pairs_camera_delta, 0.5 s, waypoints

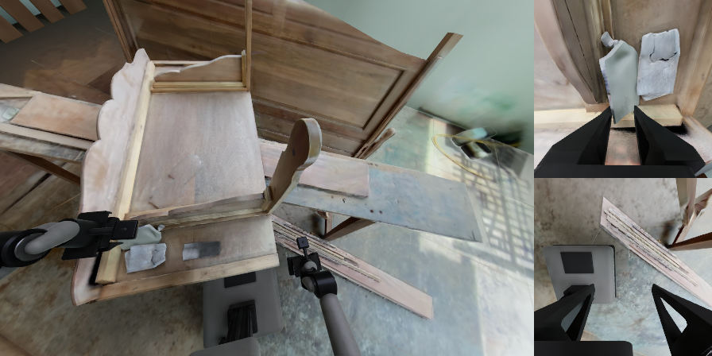R 147 369 692, -12 22 97, 98 -11 14, 89. L -417 165 431, -3 41 91, 10 91 -40, 33. Base. Camera 586, 10 -39 -91

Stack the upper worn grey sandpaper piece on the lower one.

R: position x=+0 y=+0 z=+0 rotation rx=-0.1 ry=-0.1 rz=+0.0 | L: position x=+4 y=+5 z=-9 rotation rx=+0.6 ry=+0.2 rz=-0.6 grip=+1
